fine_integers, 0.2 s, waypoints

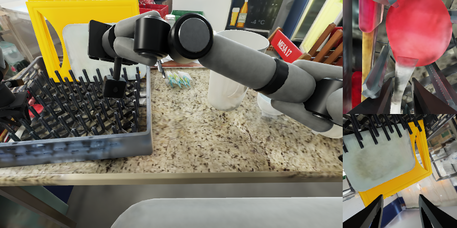R 469 217 263, 70 56 -45, -39 82 41, 44. L 426 521 46, 1 1 -100, 32 -95 0, 24. Base. Camera 63 60 447, 71 -1 -71, -1 -100 1
46906,21659,26305,-2099,21035,7057,4418,42641,52126,4649,-30951,-5034,-241,2402,0,0,0

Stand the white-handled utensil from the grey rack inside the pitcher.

46922,21631,26325,-2101,21039,7065,4464,42641,52125,4649,-30943,-5019,-251,2165,0,0,1
